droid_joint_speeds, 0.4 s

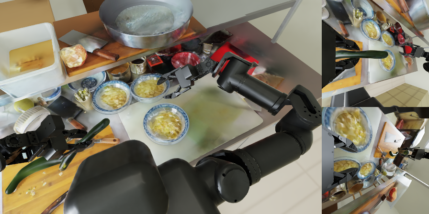R joints 58 -86 -61 -112 -40 -8 59, 423 -267 206, 29 76 -58, 89 1 45, 57. L joints 24 112 48 -142 86 40 -25, 333 87 217, 19 -63 -76, -98 -9 -17, 26. Camera -20 -46 819, 50 -24 -83, -44 -90 0

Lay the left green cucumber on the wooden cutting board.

[0.01, -0.09, -0.02, 0.04, 0.74, 0.00, -0.03, 0.49, 0.11, 0.33, -0.13, 0.06, -0.10, 0.45, -0.06, 1.00]
